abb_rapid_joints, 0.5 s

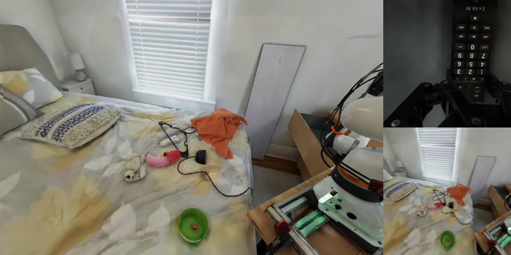R joints -73 68 0 -103 0 171 -34, 160 -519 -139, 0 2 -100, 63 77 2, 50. Camera -63 657 667, 75 -36 -56, -42 -91 3
MoveAbsJ [-73.1,68.3,0.2,-103.4,-0.1,170.8,-34.3], vmax, fine, tool0;
g_MoveTo 50.0;

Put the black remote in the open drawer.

MoveAbsJ [-72.7,68.9,-0.1,-103.4,0.0,173.0,-34.2], vmax, fine, tool0;
g_MoveTo 68.6;
